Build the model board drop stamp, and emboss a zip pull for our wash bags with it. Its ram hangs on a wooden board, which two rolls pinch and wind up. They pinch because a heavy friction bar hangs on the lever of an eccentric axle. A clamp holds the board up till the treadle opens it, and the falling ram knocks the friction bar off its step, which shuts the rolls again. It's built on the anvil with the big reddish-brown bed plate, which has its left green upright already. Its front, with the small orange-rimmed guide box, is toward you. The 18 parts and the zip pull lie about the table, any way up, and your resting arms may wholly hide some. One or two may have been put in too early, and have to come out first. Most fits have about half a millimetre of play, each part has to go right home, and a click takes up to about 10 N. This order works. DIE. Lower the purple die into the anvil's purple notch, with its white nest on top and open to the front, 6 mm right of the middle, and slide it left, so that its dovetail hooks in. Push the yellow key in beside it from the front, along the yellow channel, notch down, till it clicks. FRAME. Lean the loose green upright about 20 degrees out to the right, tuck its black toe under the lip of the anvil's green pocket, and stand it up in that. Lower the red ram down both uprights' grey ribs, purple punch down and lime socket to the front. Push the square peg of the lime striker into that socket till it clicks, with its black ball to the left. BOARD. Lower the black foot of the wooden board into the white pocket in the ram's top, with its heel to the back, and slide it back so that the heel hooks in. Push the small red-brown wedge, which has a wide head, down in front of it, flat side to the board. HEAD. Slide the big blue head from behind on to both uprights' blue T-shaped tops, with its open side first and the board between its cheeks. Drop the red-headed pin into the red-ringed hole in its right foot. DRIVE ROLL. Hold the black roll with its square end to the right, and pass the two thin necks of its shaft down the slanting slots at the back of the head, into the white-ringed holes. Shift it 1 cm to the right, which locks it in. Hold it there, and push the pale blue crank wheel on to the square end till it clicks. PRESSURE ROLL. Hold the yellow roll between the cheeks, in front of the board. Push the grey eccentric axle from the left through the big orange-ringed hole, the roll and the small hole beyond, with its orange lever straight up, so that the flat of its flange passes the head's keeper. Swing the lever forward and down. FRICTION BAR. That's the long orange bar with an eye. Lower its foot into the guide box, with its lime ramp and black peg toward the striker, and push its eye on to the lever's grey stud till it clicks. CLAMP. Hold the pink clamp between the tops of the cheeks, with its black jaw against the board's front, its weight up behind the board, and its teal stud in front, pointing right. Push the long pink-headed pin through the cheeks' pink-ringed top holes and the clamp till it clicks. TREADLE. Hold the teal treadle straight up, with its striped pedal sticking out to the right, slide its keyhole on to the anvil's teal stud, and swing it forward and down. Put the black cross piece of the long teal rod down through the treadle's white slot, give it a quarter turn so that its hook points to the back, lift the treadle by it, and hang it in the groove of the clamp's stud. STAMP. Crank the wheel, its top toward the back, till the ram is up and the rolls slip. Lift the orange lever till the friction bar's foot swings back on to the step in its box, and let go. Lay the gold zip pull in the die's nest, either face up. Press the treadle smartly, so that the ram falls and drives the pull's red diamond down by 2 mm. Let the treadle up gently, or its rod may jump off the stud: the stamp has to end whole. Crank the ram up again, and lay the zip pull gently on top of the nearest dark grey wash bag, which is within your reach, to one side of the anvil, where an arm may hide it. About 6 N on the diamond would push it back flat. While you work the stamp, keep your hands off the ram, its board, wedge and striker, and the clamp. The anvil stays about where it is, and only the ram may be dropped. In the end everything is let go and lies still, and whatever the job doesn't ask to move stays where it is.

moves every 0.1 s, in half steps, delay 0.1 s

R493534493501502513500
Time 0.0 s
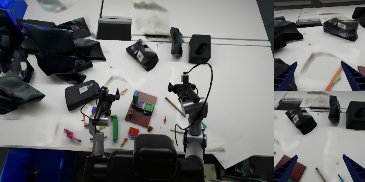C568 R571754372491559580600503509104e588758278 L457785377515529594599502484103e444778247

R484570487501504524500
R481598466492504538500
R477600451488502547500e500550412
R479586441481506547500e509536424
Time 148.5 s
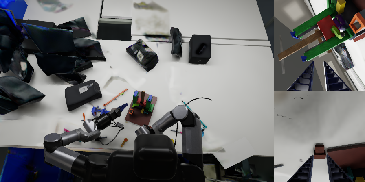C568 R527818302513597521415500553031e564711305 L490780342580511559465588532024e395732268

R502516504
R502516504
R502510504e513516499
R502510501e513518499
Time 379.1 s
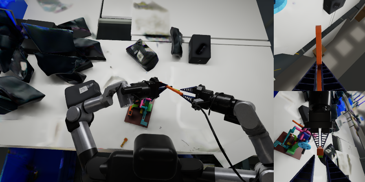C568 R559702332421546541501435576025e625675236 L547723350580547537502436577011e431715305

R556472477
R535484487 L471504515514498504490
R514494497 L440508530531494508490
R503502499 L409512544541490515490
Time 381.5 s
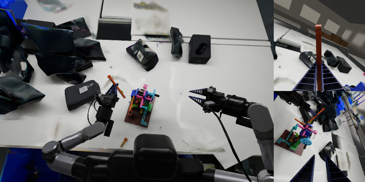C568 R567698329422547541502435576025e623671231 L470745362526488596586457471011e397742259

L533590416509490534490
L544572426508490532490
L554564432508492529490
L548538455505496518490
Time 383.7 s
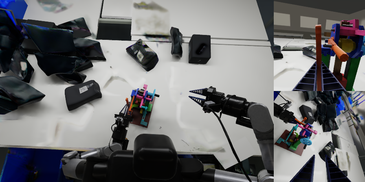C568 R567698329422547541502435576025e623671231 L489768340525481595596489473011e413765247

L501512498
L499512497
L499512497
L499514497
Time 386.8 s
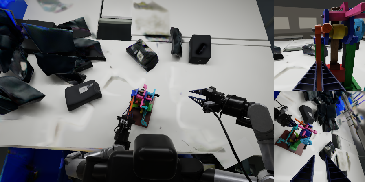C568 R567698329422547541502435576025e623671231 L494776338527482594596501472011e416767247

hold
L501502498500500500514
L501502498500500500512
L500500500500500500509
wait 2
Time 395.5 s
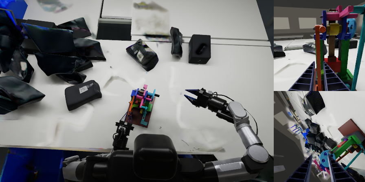C568 R583755353434543562497580440037e632699251 L491778328528482594596501472021e414766241

R603536474522516469500
R600524460525514473500
R579504449516512479500
R559490443507510486500
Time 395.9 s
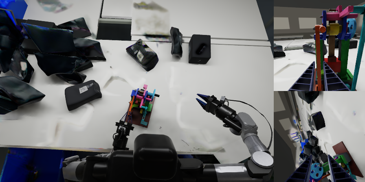C568 R604760347451543576509589455037e632692243 L491778328528482594596501472021e414766241

R534482455502506489500
R522490466497506493500
R508494484
R503500492
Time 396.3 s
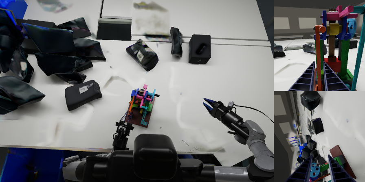C568 R611757340457545579514589457037e629682238 L491778328528482594596501472021e414766241

hold
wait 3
R502502494494490491500
R504500491489480483500
R511492498486474474500
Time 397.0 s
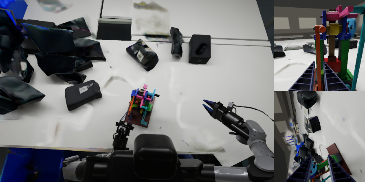C568 R610758338455550574519587454037e629682238 L491778328528482594596501472021e414766241

R511494498484470470500
R508490503483474467500
R507492504481478466500
R501492510481480464500
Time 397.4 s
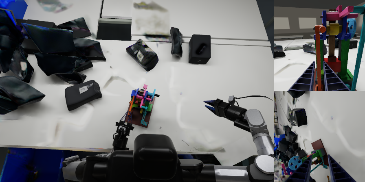C568 R612759336455570556547572448037e629684241 L491778328528482594596501472021e414766241

R498494513480486461500
R492488519485490464500
R487488520489492469500
R487490516494494480500
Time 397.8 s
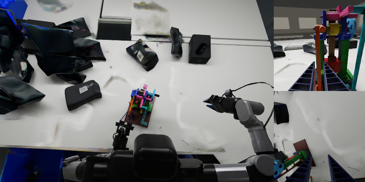C568 R613760336473587540568547444037e631692246 L491778328528482594596501472021e414766241

R488492511497496486500
R497498505497500493500
R495498504
hold
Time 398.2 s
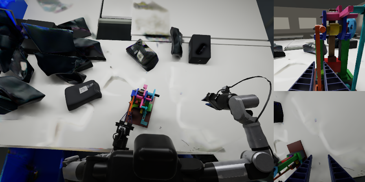C568 R611759338479590537573540444037e631696251 L491778328528482594596501472021e414766241

hold
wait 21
R500500500502490497500
R500500500504482493500
R499498502507474490500
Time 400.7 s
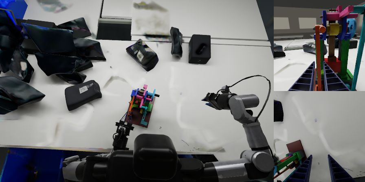C568 R611759338479590537576539447037e631697251 L491778328528482594596501472021e414766241

R497498501507470486500
R497498501506472487500
R496498499505474492500
R497498501504482493500
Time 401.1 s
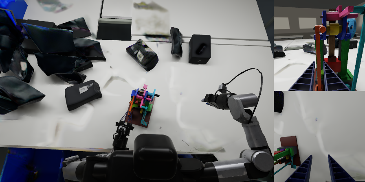C568 R612759338480591537587534465037e631697252 L491778328528482594596501472021e414766241

R499498502503488495500
R498500499501494498500
R497498501e498488499
Re498488499
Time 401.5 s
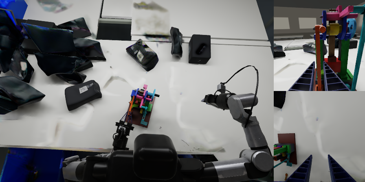C568 R611759338479591537590532472037e631697252 L491778328528482594596501472021e414766241

hold
hold
hold
hold
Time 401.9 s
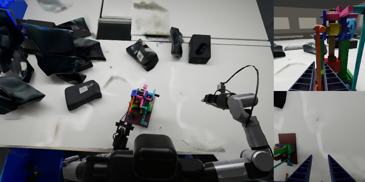C568 R611758338479591537590532472037e631696252 L491778328528482594596501472021e414766241

hold
hold
hold
hold
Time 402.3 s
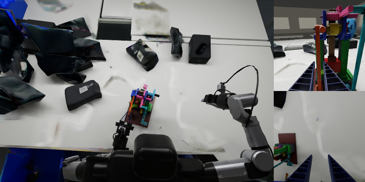C568 R611759338479591537590532472037e631696252 L491778328528482594596501472021e414766241

R500500500503490495500
R500500500505480492500
R498500499505474489500
R501502498506470487500
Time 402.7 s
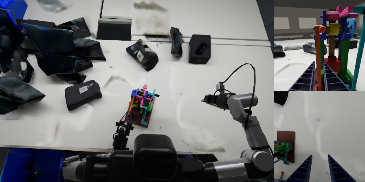C568 R612758338479590537594529482037e631696251 L491778328528482594596501472021e414766241

R497500501507472490500
R497500501505476492500
R498502499503484492500
R498502499502488494500
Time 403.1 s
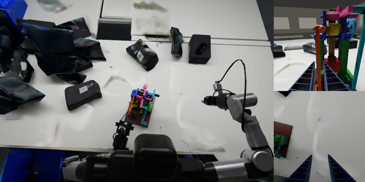C568 R612758338479590537597522500037e631696251 L491778328528482594596501472021e414766241

R498500499501494498500
Re498490499
hold
hold
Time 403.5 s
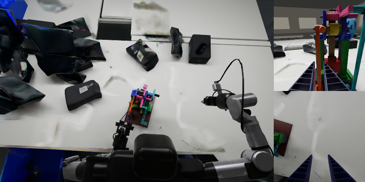C568 R611758338479590537598521504037e631695251 L491778328528482594596501472021e414766241

hold
hold
hold
R492506512498512503500
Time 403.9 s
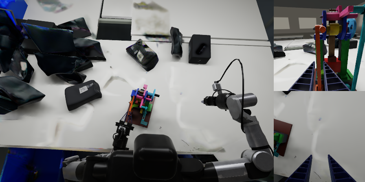C568 R612758338479590537598521504037e631695252 L491778328528482594596501472021e414766241

R485510526497524508500
R480512530500530514500
R484512528504534519500
R489514521505536525500
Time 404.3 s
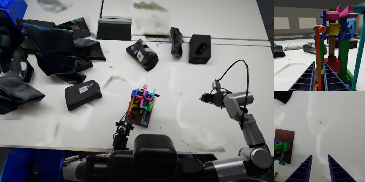C568 R608760343479589541595529487037e631697254 L491778328528482594596501472021e414766241

R494514513506534528500
R503508502509530530500
R509504494511526531500
R520496477511518527500
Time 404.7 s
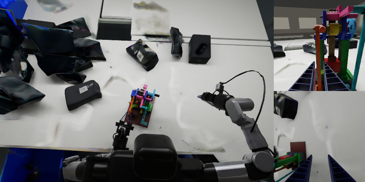C568 R607761346471580552581550469037e631693248 L491778328528482594596501472021e414766241

R524488463512512522500
R527492463507512512500
R520498465502512504500
R509498479
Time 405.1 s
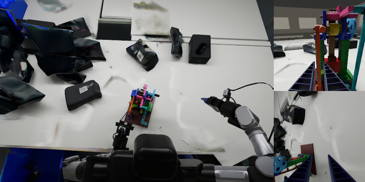C568 R610758341466571561571563467037e628681240 L491778328528482594596501472021e414766241

R503500492
hold
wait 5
R487504501497500508500 L475508502489492502500
R473506501495502518500 L447516504477482502500
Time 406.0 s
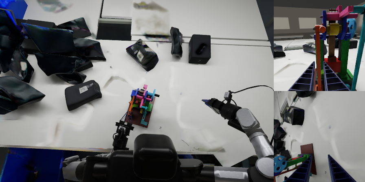C568 R610758339466571561569563465037e627679239 L490778329527483595596501473021e414766241

R457510503494504527500 L436516532468476498500
R449512505493504533500 L435516560463474498500
R440514504489506538500 L454508570459478493500
R438514507488506540500 L475506567457484489500
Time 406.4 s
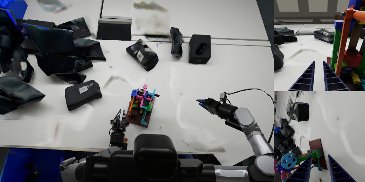C568 R601760339453566559554574460037e630685241 L478784336510509599599497490021e412764240

R432514508486504543500 L474500562457488486509
R429512511483506544500 L462500559457490486509
R427508512482506543500 L468486556460494484505
R425508513482504543500 L479474551461498479500
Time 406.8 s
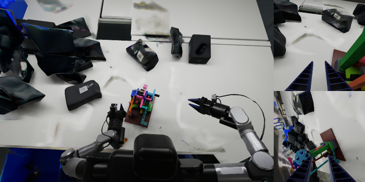C568 R586763341437555554527582449037e632697246 L472788347505543590599485501029e411762253

R428510515482504543500 L502456530463506476500
R429510514480502542500 L516440513466510475500
R431508515479502539500 L525430488470518473500
R431506515479502536500 L526424471473522473500
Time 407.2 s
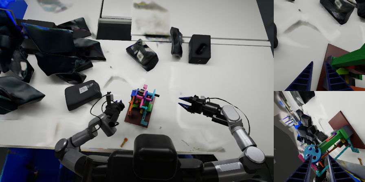C568 R570765343423541549501578437037e632711252 L474782349520565573595468502029e406752266

R432506516477502535500 L519420453476526470500e461448494
R432506516477500535500 L515414443479530470500e460454477
R441506514480500530500 L514420442484530470500
R447506511483500527500 L518424447491528470500
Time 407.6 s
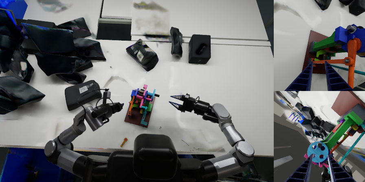C568 R556766346414527544483565426037e629722258 L479766338549570552585448490029e399742266

R457504510486500522500 L523442453492526471500
R465504510488500518500 L526456460495524475500
R478500507490500512500 L522472469495516482500
R485502505493500507500 L517484478496510488500
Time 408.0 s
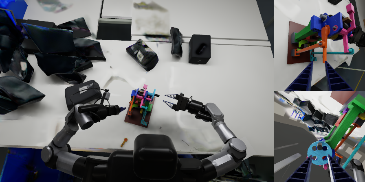C568 R548766348411518541474554420037e625729263 L485756328569562537571433478029e397741262

R493500503 L508492488498506492500
hold
hold
hold
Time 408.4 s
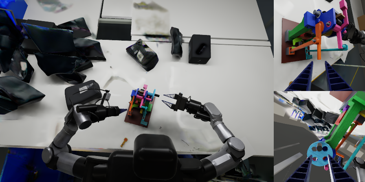C568 R546766348410517541473551419037e624731264 L486754325574559534567430476029e397742261

hold
R485502509
R471504515
R468504513
R475504510
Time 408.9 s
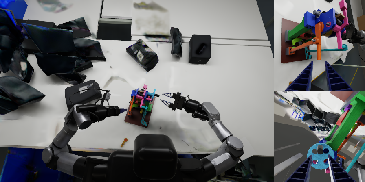C568 R543767350411517541472551419037e623732265 L486754325574559534567430476029e397742261

R480502509
R484502506
R487502506
R487502506
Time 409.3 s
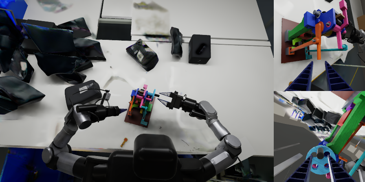C568 R539767352411517541472551419037e622733267 L486754325574559534567429476029e397742261

R487502506
R487504506
R491504503
R496502502500500500472
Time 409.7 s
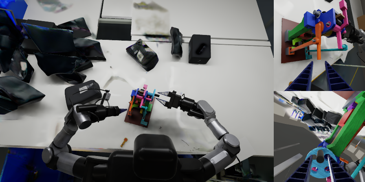C568 R536767353410517541472551419037e621734268 L486754325574559534567429476029e397742261

R500500500500500500472
R500500500500500500484
R500500500500500500495
R500502500500500500495
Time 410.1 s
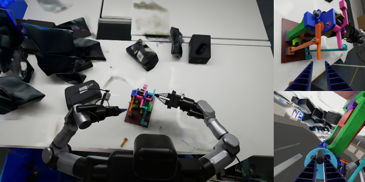C568 R536768353410517541472551419016e621734268 L486754325574559534567429476029e397742261

R500500500500500500495
R500500500500500500505
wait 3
R498506489
R494510480
R491508470
R490506465
R487500461
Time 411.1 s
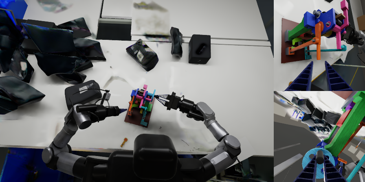C568 R535768350411517542471551419016e622734266 L486754325574559534567429476029e397742261

R488492464
R490484467
R491478470
R491472477
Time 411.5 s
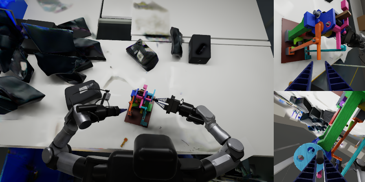C568 R534767344411518542472551419016e625732262 L486754325574559534567429476029e397742261

R493468481
R495464490
R498462496
R499460504
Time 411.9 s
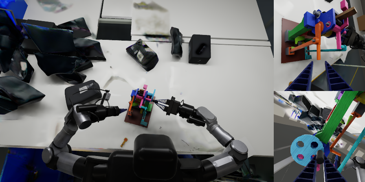C568 R533763340411518541473551418016e627729260 L486754325574559534567429476029e397742261

R502458511
R504460519
R505462522
R508468529
